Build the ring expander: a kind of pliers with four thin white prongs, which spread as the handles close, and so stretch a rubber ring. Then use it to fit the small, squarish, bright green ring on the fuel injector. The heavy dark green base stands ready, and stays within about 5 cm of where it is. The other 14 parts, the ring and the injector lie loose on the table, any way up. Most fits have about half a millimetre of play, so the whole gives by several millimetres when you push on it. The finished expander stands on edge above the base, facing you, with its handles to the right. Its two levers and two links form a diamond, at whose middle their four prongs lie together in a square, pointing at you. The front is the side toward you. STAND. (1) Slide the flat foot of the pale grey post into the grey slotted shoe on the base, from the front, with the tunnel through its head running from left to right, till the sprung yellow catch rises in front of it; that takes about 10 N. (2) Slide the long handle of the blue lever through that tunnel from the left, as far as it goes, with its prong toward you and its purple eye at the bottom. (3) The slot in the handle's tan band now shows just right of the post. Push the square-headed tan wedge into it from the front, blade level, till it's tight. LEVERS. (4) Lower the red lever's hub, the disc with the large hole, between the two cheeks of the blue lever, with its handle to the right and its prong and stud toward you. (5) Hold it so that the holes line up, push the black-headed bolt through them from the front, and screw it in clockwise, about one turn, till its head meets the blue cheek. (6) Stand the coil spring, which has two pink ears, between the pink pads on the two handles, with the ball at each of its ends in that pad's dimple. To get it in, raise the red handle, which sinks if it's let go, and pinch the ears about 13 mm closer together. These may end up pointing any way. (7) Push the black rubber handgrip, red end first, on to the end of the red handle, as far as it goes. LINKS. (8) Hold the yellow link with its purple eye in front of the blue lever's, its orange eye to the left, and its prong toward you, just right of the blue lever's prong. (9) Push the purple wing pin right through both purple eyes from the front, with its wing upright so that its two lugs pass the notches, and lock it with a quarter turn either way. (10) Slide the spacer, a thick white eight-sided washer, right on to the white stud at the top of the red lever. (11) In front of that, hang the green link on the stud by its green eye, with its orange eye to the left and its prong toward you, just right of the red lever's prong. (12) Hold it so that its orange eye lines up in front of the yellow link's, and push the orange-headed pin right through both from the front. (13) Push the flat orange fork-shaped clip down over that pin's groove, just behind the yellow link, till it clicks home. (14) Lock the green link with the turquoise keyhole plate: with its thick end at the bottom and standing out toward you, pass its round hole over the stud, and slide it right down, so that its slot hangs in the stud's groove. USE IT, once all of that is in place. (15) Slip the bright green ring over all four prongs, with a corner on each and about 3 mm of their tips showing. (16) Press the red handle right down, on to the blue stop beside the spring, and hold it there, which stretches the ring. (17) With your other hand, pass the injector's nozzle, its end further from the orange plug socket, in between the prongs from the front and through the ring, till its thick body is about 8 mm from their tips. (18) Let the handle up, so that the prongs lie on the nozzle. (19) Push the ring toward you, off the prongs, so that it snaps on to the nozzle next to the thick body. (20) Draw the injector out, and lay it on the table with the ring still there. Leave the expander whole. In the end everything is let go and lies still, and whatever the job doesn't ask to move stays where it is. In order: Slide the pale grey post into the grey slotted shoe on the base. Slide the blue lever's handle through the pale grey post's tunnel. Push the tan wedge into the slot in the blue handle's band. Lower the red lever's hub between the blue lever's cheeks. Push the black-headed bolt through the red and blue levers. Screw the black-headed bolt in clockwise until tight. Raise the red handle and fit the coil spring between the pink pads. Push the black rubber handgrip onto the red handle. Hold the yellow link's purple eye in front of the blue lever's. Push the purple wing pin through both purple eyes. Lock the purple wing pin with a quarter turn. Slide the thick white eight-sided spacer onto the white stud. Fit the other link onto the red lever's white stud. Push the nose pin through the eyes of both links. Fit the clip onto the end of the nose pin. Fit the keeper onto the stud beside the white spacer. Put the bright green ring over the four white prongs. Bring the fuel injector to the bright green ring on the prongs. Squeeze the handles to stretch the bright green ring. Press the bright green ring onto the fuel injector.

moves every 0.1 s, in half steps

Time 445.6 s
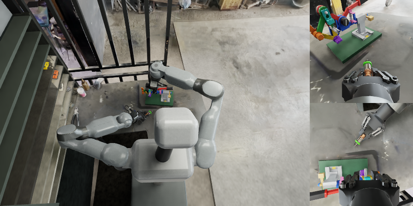C560 R490777427484598508402483507036e580687374 L488814403552567553566508426024e374734325

L497496507
L499498506
L499498504
hold
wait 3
L500504500
